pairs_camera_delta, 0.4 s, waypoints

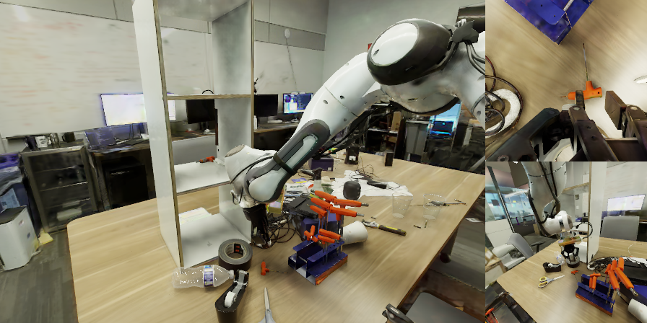R 79 274 808, 31 89 34, -25 42 -87, 23. Camera 627, -1 -96 -29

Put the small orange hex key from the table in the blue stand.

position x=-20 y=+18 z=+10 rotation rx=-5.4 ry=-6.1 rz=-4.8 grip=-1
